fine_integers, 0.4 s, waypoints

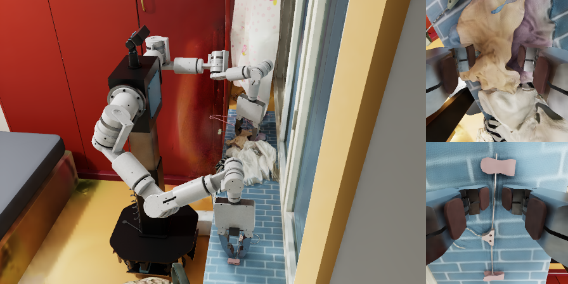R 525 -591 9, 5 -5 -100, -99 11 -6, 32. L 541 236 50, -9 20 -98, 88 -45 -17, 86. Camera 532 -1624 1276, -8 82 -56, 100 10 0
52549,-59083,853,-20876,23401,-1125,3158,54143,23627,5032,-25053,-15065,-435,8638

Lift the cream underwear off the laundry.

52544,-59084,854,-20865,23407,-1141,3154,54123,23724,4709,-25049,-15049,-416,8644
